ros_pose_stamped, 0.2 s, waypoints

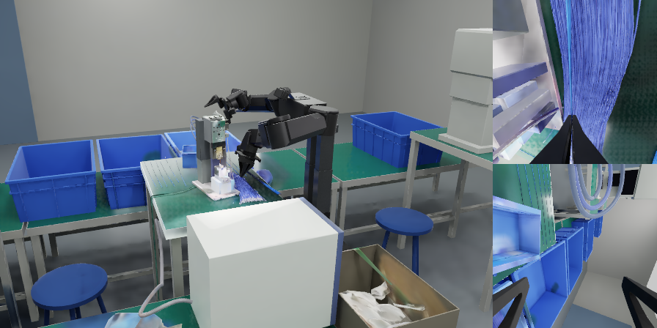R 364 -239 240, 93 1 -37, 37 0 93, 99. L 330 121 61, 34 -1 -94, -94 -7 -34, 1. Camera 891 1754 739, -32 -88 -34, -94 34 0
right_pose: {position: {x: 0.3638, y: -0.2394, z: 0.2403}, orientation: {x: 0.583, y: 0.590, z: 0.399, w: 0.392}}
right_gripper: {position: 0.0991}
left_pose: {position: {x: 0.3300, y: 0.1211, z: 0.0609}, orientation: {x: -0.719, y: 0.673, z: -0.130, w: 0.115}}
left_gripper: {position: 0.0014}

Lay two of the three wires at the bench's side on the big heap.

left_pose: {position: {x: 0.3337, y: 0.1130, z: 0.0470}, orientation: {x: -0.714, y: 0.681, z: -0.119, w: 0.114}}
left_gripper: {position: 0.0004}
